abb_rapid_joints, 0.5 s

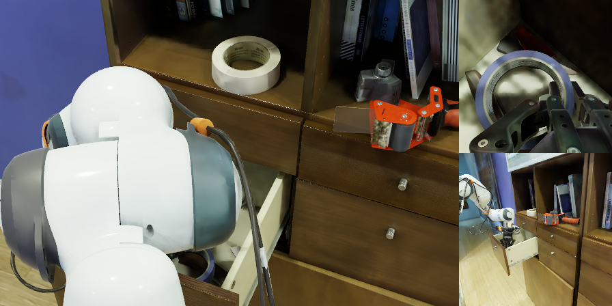R joints 24 28 3 -107 -9 104 -7, 451 193 109, -40 -35 -85, -64 77 -1, 13. Camera -158 -144 1062, 68 24 -70, 34 -94 0
MoveAbsJ [23.8,28.3,3.2,-106.6,-9.3,103.8,-6.7], vmax, fine, tool0;
g_MoveTo 13.4;

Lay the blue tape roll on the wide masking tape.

MoveAbsJ [24.5,23.3,4.0,-104.5,-13.1,96.6,-14.5], vmax, fine, tool0;
g_MoveTo 0.3;
